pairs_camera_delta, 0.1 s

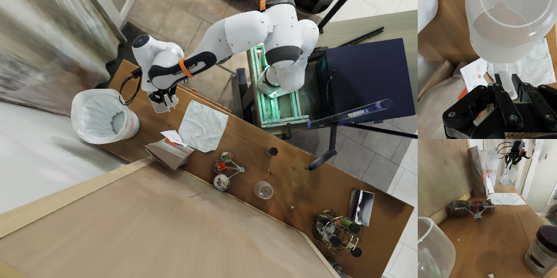R -191 -174 1183, 15 50 85, 81 -56 19, 23. Camera 1368, 0 -4 -100

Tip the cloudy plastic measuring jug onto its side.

position x=-6 y=+7 z=-16 rotation rx=-12.5 ry=+8.0 rz=+1.6 grip=-23
